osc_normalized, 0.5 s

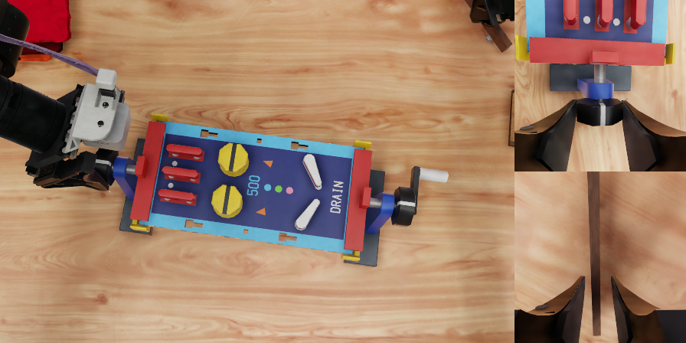R 571 -323 34, 44 23 -87, 48 -88 1, 28. L 317 183 110, -19 -68 -70, -98 13 13, 46. Camera 148 -1 755, 24 0 -97, 0 -100 0

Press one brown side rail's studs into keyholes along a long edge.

[-0.001, 0.000, 0.000, -0.003, 0.000, -0.006, 1.00, 0.000, 0.000, 0.000, 0.000, 0.000, 0.000, 0.99]
